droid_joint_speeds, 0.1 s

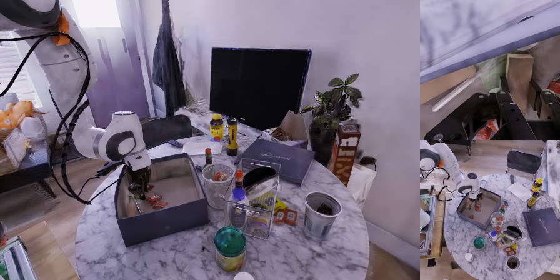R joints 28 33 -3 -136 5 169 80, 438 201 16, 0 0 -100, 86 51 0, 27. Camera 140 -434 571, 67 59 -45, 65 -76 -4

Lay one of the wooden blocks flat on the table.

[0.00, 0.00, 0.00, 0.00, 0.00, 0.01, 0.01, 1.00]
